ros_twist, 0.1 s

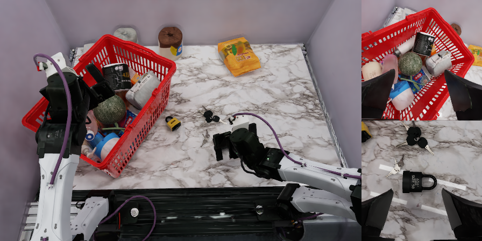R 230 -129 67, 77 24 -59, 30 -95 0, 104. L 286 311 331, 91 16 -38, 29 -91 31, 104. Camera -162 56 938, 49 -1 -87, -2 -100 0

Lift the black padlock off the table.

right_twist: {linear: {x: 0.008, y: 0.007, z: 0.010}, angular: {x: 0.04, y: -0.04, z: -0.03}}
right_gripper: {position: 0.104}
left_twist: {linear: {x: 0.000, y: 0.000, z: 0.000}, angular: {x: 0.00, y: 0.00, z: 0.00}}
left_gripper: {position: 0.104}
